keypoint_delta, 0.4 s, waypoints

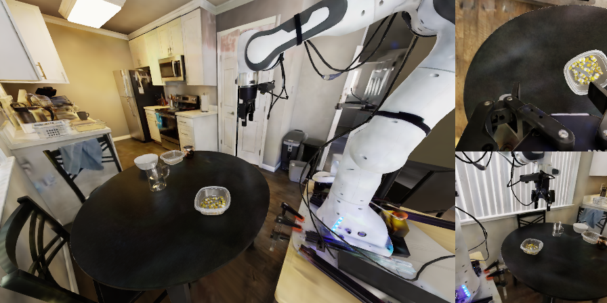R 97 157 681, 5 100 7, -46 8 -88, 88. Camera 573, 0 41 91, 100 -1 0

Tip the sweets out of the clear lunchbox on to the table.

R473553536462515409512479484
